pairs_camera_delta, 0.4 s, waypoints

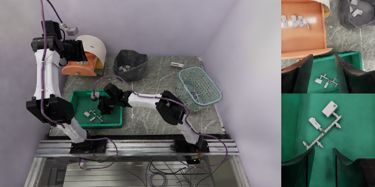R -246 109 835, -84 38 39, -10 -81 58, 38. L -324 -192 728, 17 -21 96, 99 3 -17, 45. Camera 852, 4 -51 -86

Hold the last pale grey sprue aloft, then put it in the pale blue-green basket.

R: position x=-3 y=-1 z=-4 rotation rx=+0.4 ry=-0.7 rz=+0.3 grip=+1 | L: position x=+0 y=+0 z=+0 rotation rx=+0.1 ry=-0.3 rz=+0.0 grip=+1
